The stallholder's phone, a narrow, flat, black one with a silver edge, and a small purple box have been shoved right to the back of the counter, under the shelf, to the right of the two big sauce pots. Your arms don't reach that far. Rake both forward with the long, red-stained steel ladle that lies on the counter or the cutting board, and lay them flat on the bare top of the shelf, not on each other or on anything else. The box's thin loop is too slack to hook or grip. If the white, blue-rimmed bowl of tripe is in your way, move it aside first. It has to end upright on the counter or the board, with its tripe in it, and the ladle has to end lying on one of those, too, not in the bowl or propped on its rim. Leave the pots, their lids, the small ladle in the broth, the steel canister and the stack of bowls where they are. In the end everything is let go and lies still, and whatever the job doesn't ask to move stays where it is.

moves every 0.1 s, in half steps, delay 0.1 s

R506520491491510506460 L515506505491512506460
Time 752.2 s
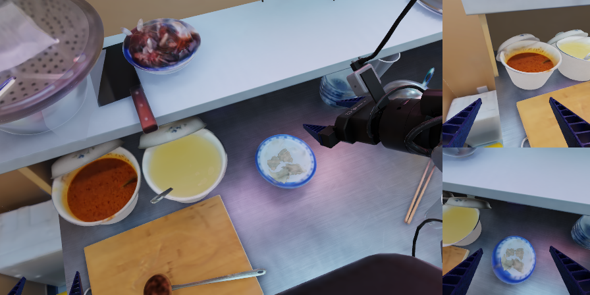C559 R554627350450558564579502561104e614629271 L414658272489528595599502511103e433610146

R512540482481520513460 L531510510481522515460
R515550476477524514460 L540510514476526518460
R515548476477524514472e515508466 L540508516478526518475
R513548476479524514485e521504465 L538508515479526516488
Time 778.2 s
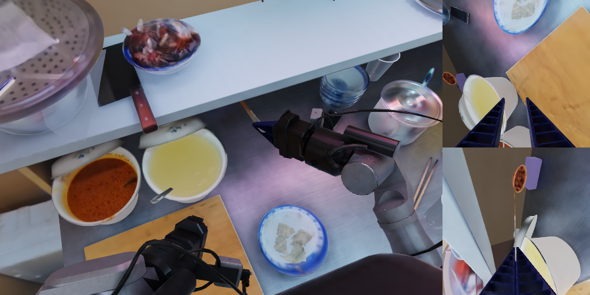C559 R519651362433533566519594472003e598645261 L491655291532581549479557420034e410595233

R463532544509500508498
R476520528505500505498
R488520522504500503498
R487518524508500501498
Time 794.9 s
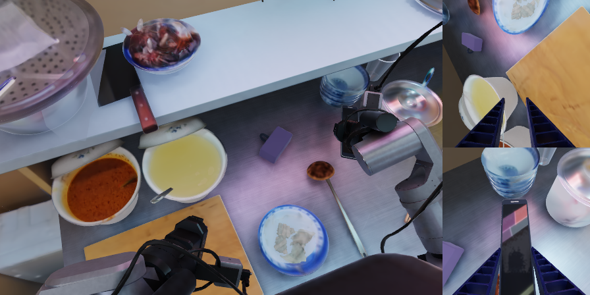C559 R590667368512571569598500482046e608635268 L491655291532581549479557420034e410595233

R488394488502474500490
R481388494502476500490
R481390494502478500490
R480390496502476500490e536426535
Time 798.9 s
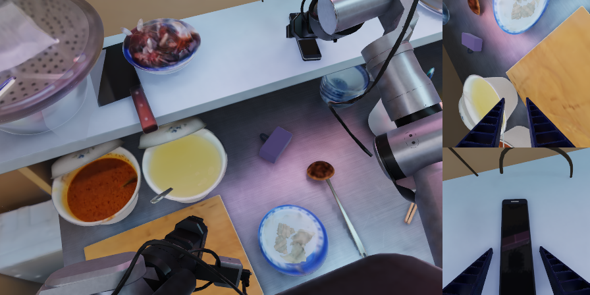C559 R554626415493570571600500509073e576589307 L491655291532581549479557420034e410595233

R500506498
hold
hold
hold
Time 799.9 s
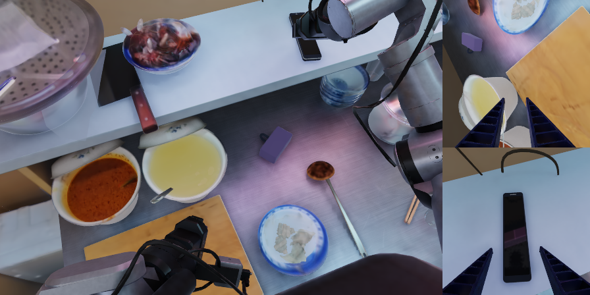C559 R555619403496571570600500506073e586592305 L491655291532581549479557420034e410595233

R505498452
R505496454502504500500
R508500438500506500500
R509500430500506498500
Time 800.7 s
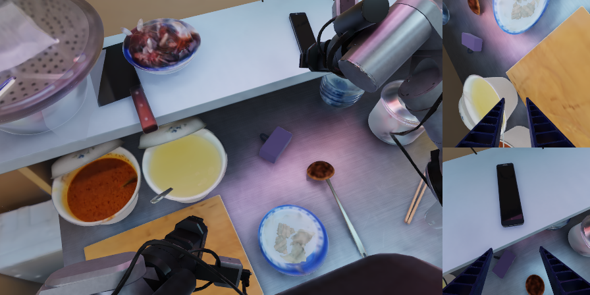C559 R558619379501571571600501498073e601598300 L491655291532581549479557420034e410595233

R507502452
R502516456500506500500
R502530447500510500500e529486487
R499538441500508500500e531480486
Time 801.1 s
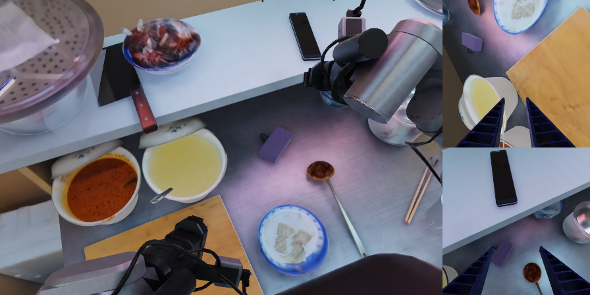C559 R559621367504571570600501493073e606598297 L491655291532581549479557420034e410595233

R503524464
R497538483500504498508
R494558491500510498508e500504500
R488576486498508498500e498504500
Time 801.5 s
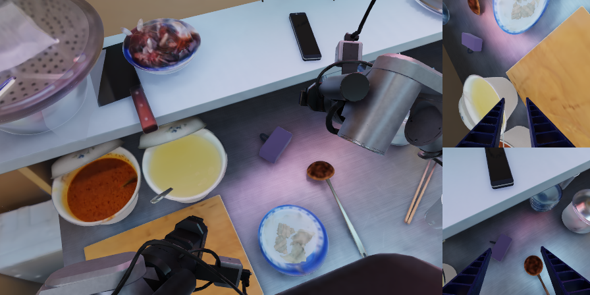C559 R558629361508571570599501488079e609597295 L491655291532581549479557420034e410595233

R495544493
R493548493500504500500
R489560496500508500500
R487576491498508500500e485516505
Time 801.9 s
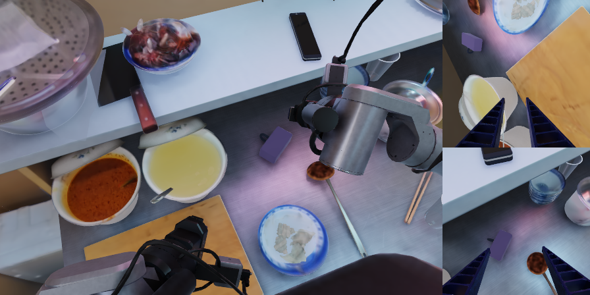C559 R556641359512570570599500483081e608599295 L491655291532581549479557420034e410595233

R495550495498506500500e493496505
R496546497500506498500
R492558499502508500500
R489574492498508500500
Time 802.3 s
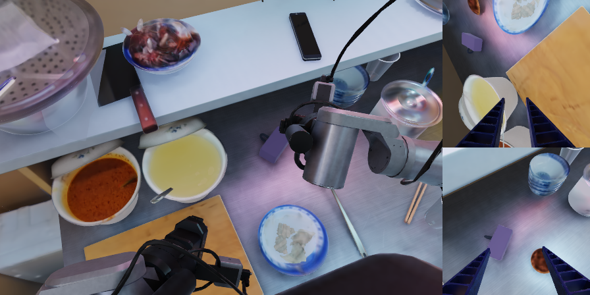C559 R554653358515570570598501478081e605603296 L491655291532581549479557420034e410595233

R495550495498506500500
R490550498498508500500e477514506
R487560506500514500500e462520509
R483568505500514498500
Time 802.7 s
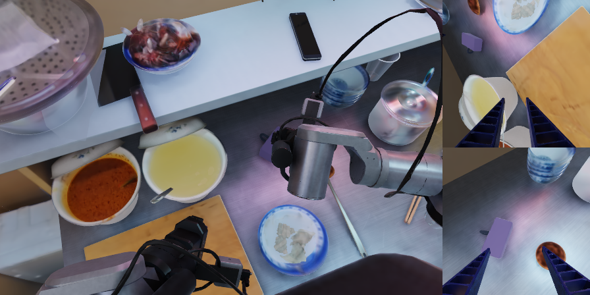C559 R551665358519571568596501472081e600609296 L491655291532581549479557420034e410595233

R489544504500510498500
R481536513500516500500
R473536525502524500500
R475536524500522500500
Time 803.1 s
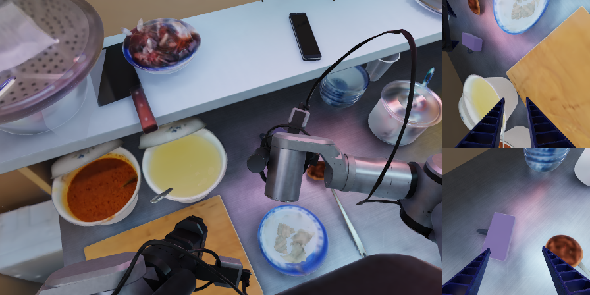C559 R547675359527571565592500462081e590615297 L491655291532581549479557420034e410595233

R489522516500516498500
R489514516500514498500
R487514516500514500500e455492510
R487510516502512500500e462488509
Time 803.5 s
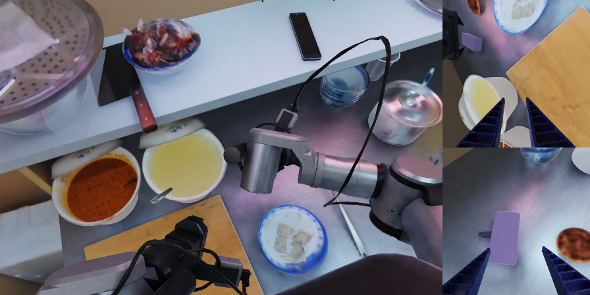C559 R543681363535571561587500451081e579618298 L491655291532581549479557420034e410595233

R491506515502510498500
R492508511500508500500
R494506509500506500500
R495504507500506500500
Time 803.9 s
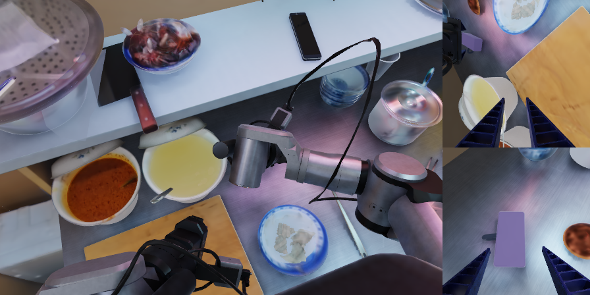C559 R541683365539571559584500445081e572616299 L491655291532581549479557420034e410595233

R495504507500506500500
R494504509502506500500
R494504509502506500500
R497500506
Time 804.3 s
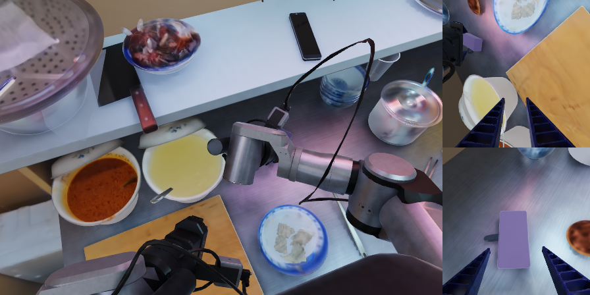C559 R540684366541571558582500442081e568617299 L491655291532581549479557420034e410595233

hold
hold
hold
R504526509
R507556516
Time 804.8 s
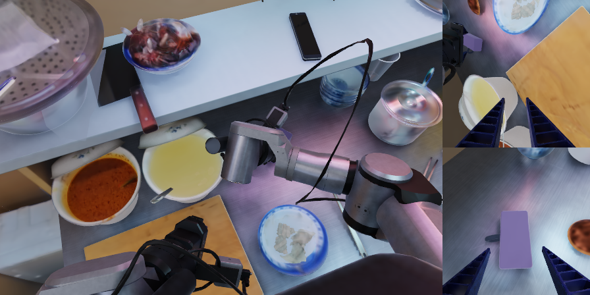C559 R539685367541571558581500442081e566617299 L491655291532581549479557420034e410595233

R511550508
R511532504
R507528507
R506520503498498500460
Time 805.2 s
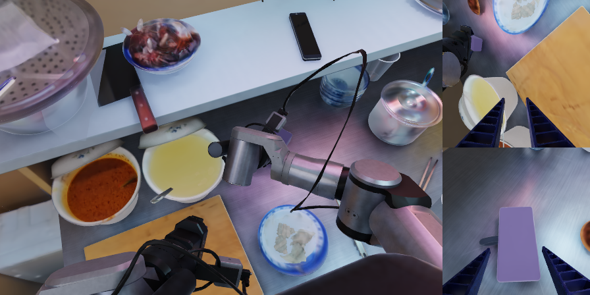C559 R540693369541571558581501441081e563619297 L491655291532581549479557420034e410595233

R504508499498498500460
R502502498500500500460
R500502498500500500460
R500502498500500500460
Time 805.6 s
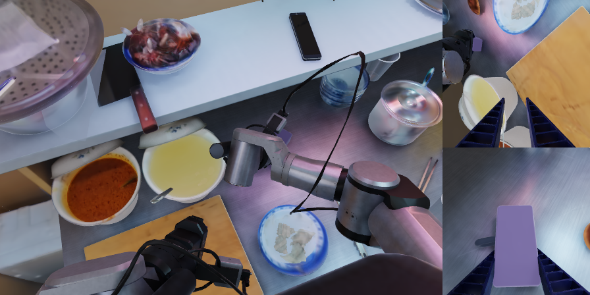C559 R541695370541571558581500442056e563620297 L491655291532581549479557420034e410595233

R500502498500500500460
R505460483
R512416470
R503434486
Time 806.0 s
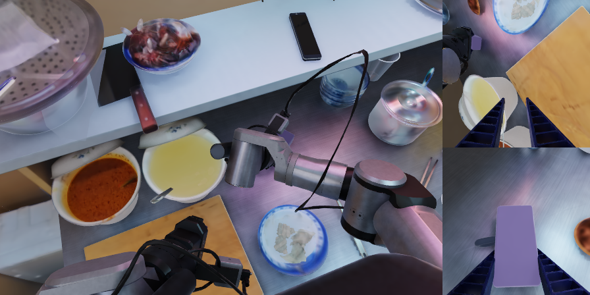C559 R542690366542571557581499441056e566619297 L491655291532581549479557420034e410595233

R492480499
R498496502
R499496504
R499496504
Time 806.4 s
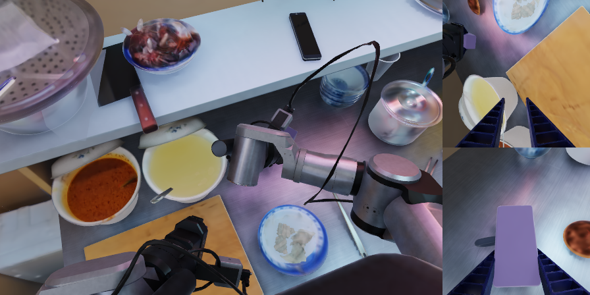C559 R542685365541571557581500442055e571617299 L491655291532581549479557420034e410595233

R499496504
R500496502
R500496502
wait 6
R516482491500484500490
R530464481500468500490
R538462473498462500490
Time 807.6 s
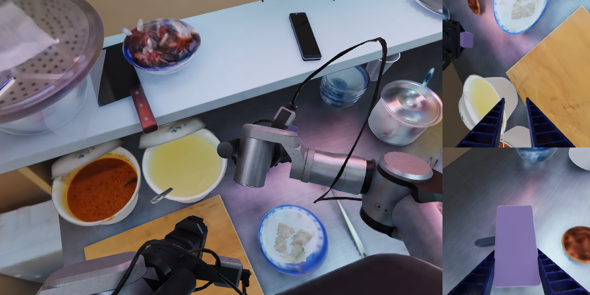C559 R545681365537570561586500448055e577615299 L491655291532581549479557420034e410595233

R530464469498460502490
R530446473500460500490
R525432474500460500490
R509410483500466502490
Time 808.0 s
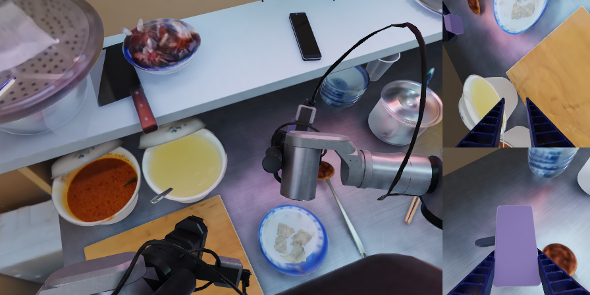C559 R552671360518570569597500475055e600607297 L491655291532581549479557420034e410595233

R500396490498472502490
R490382498502476502490
R490382500504478501490
R488384500502478500490
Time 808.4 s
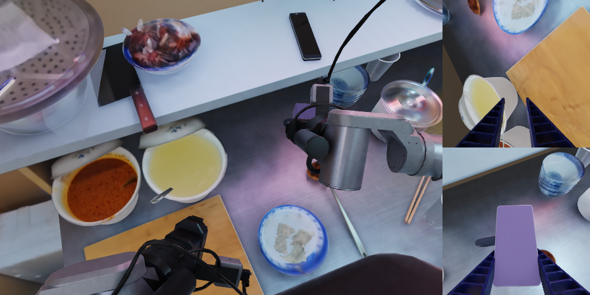C559 R553649358504571570600499495055e612592294 L491655291532581549479557420034e410595233

R489382502502478502490
R486382508502480502490
R484384509502482502490e503466494
R470422529502492502490e474496519
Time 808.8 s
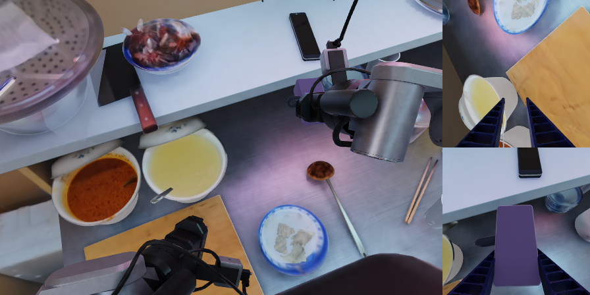C559 R551625358493572570599499511055e615580293 L491655291532581549479557420034e410595233

R458462547
R452482550500502500490
R455490555500508500490
R453502554500508502490
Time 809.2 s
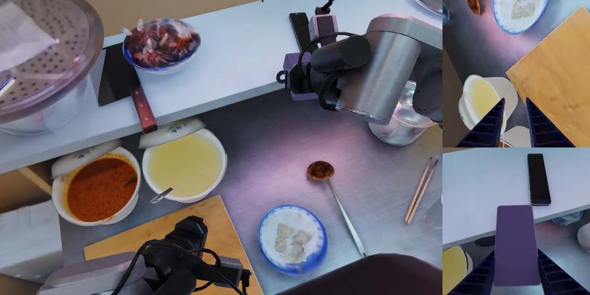C559 R543616367493571571599500511055e605581299 L491655291532581549479557420034e410595233

R455510553498508500490
R469506535
R469504535500506500490
R462506548500508500490
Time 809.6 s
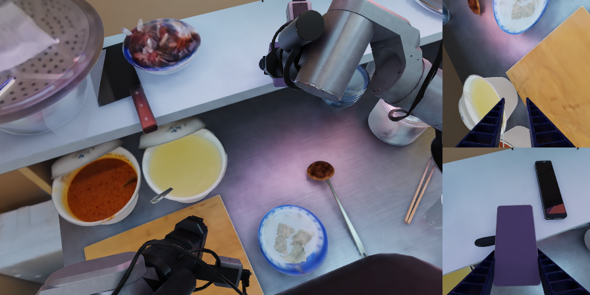C559 R535617377496571571600500506055e592582304 L491655291532581549479557420034e410595233

R456508547500508502490
R469504537500506500490
R477512526500504500490
R482518521
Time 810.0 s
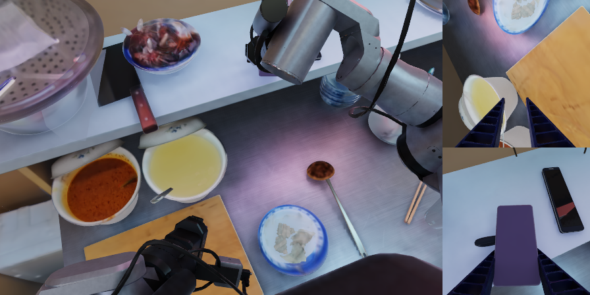C559 R527618385500571571600500501055e581583307 L491655291532581549479557420034e410595233

R484522517
R487516514500502500490
R490512510e484494501
R490510508
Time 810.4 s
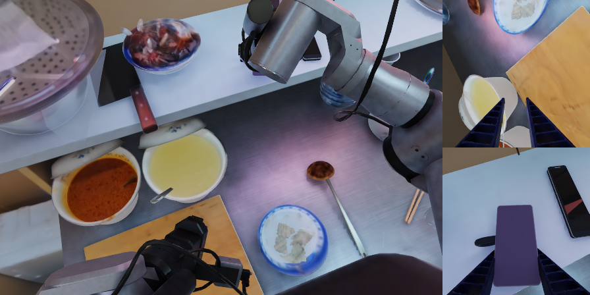C559 R525622388501571571600500499055e576584307 L491655291532581549479557420034e410595233

R494508509
R493508507500502500490
R493508507
R491508506
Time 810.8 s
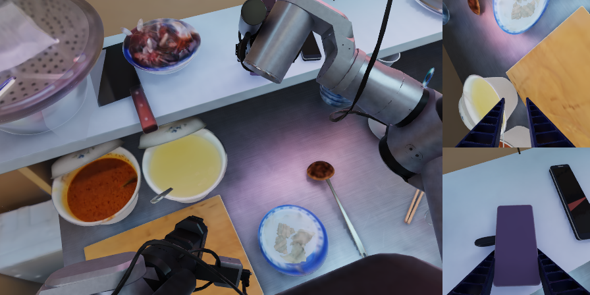C559 R524623390502570571600500498055e574583307 L491655291532581549479557420034e410595233

R493508507
R495506503498500500528
R498506500498500500528
R498506498498500500523
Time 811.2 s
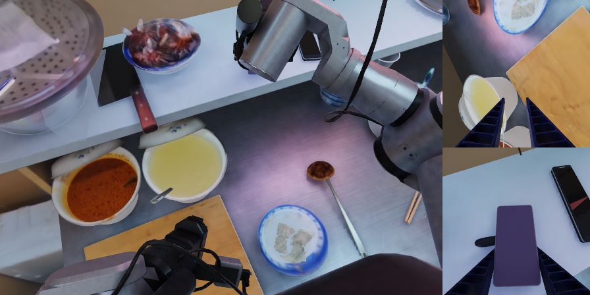C559 R523623391502570571600500497069e573583307 L491655291532581549479557420034e410595233

R498508498498500500505
R498508498
R498506498
R500504498
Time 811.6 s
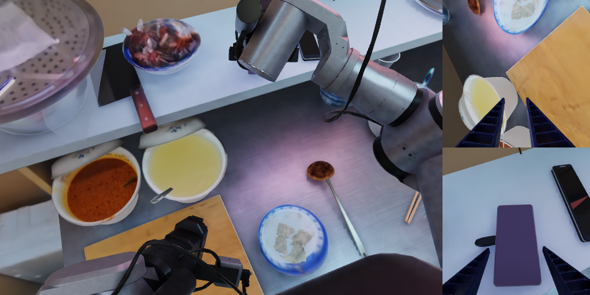C559 R523624391502571571600500497083e572583307 L491655291532581549479557420034e410595233

hold
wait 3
R500466480
R498432459
R493410452
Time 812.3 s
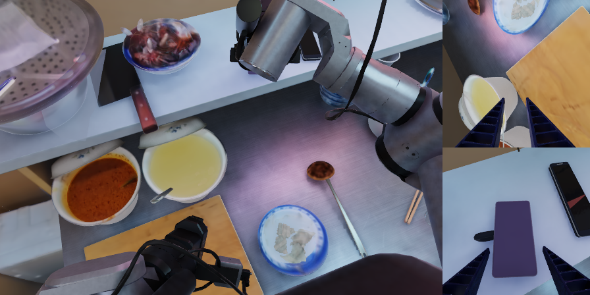C559 R523621388503572570600500496082e573582307 L491655291532581549479557420034e410595233

R493414450
R495448473
R495480495
hold
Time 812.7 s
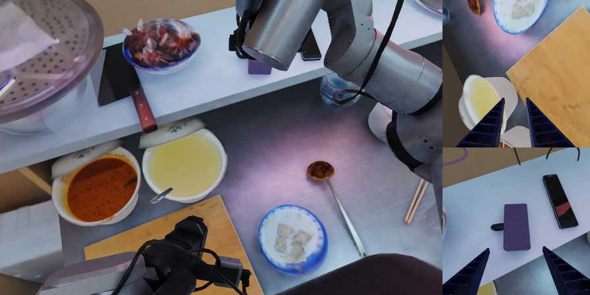C559 R522608380502571571600500497082e574576307 L491655291532581549479557420034e410595233

hold
hold
hold
hold
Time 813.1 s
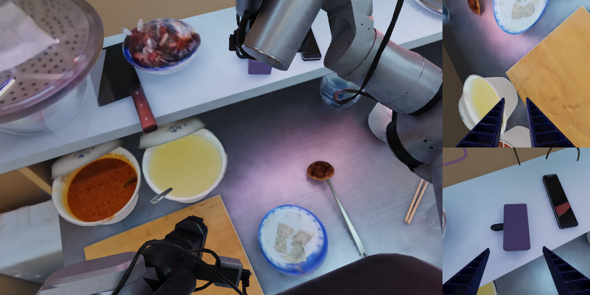C559 R522608380502571570600500497082e574576307 L491655291532581549479557420034e410595233

hold
hold
hold
hold
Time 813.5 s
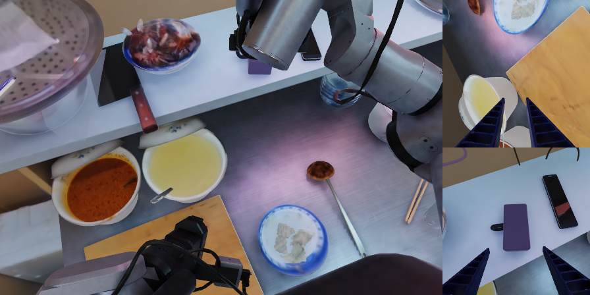C559 R522608380502571570600500497083e574576307 L491655291532581549479557420034e410595233

hold
hold
hold
hold
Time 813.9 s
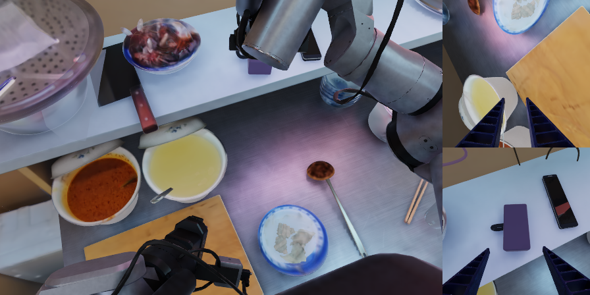C559 R522607380502571571600500497083e574576307 L491655291532581549479557420034e410595233

done
